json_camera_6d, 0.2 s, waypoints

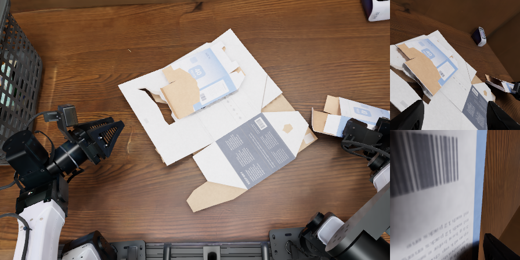R 468 -1 825, 31 -41 86, 16 -87 -48, 51. L -184 -13 736, 69 -61 39, 59 17 -79, 51. Camera 870, -7 -33 -94
{"right": {"position": [0.468, -0.001, 0.825], "rotation": [-0.937, -0.283, 0.205, 0.157, -0.865, -0.476], "gripper": 0.051}, "left": {"position": [-0.184, -0.013, 0.736], "rotation": [-0.414, -0.776, -0.476, 0.590, 0.170, -0.789], "gripper": 0.051}}

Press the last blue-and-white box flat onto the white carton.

{"right": {"position": [0.459, 0.016, 0.847], "rotation": [-0.943, -0.296, 0.151, 0.156, -0.796, -0.586], "gripper": 0.008}, "left": {"position": [-0.184, -0.012, 0.736], "rotation": [-0.413, -0.777, -0.475, 0.589, 0.170, -0.790], "gripper": 0.050}}
